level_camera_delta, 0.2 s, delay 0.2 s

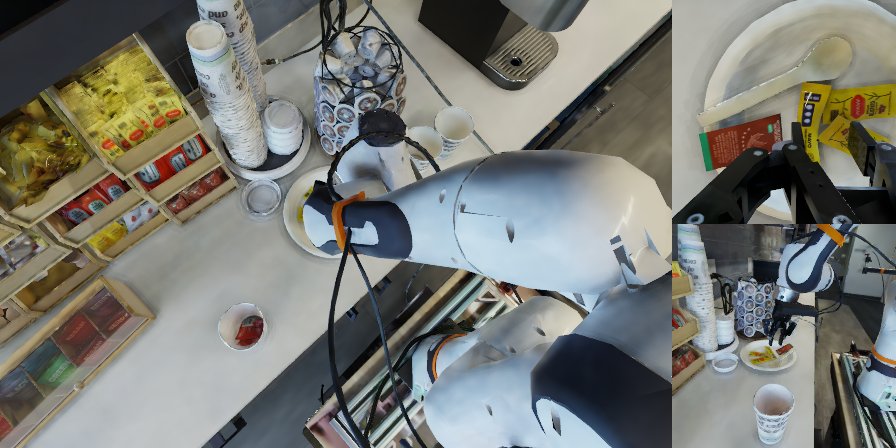R 9 809 297, -16 99 1, -97 -16 20, 39. Camera 882, 0 95 31, 100 0 0

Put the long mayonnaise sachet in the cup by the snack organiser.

R500505505502501501499
